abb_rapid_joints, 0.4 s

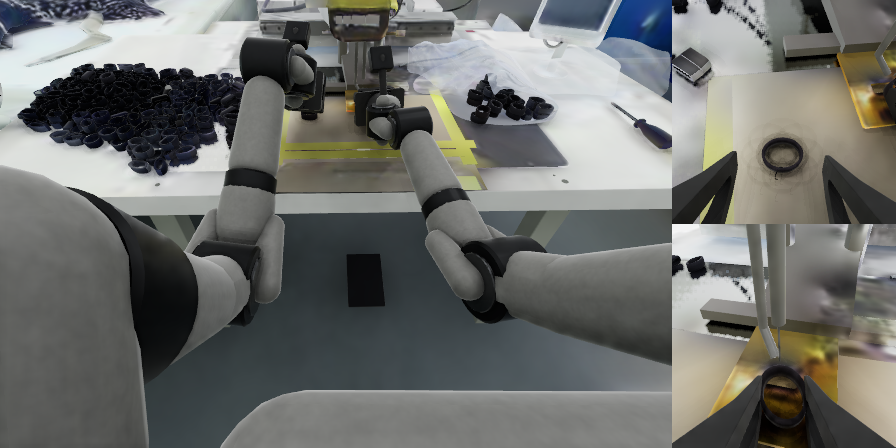R joints -25 -18 -4 -72 -6 26 -1, 780 -4 24, 94 23 -25, 24 -97 0, 26. L joints -27 -4 -1 -100 5 71 -2, 717 128 56, 81 -12 -57, -15 -99 -1, 55. Torso joints 400. Base. Camera 66 60 368, 69 1 -72, 1 -100 0
T_ROB_R: MoveAbsJ [-25.2,-18.4,-4.5,-71.7,-6.0,25.9,-1.3], vmax, fine, tool0;
T_ROB_R: g_MoveTo 25.7;
T_ROB_L: MoveAbsJ [-26.8,-4.2,-0.8,-99.9,4.5,70.9,-1.9], vmax, fine, tool0;
T_ROB_L: g_MoveTo 55.3;
Set_torso [400.0];
Set_base [0.0,0.0,0.0];

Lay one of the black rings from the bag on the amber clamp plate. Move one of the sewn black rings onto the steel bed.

T_ROB_R: MoveAbsJ [-25.4,-18.5,-4.2,-71.4,-6.1,25.8,-1.3], vmax, fine, tool0;
T_ROB_R: g_MoveTo 41.1;
T_ROB_L: g_MoveTo 56.2;
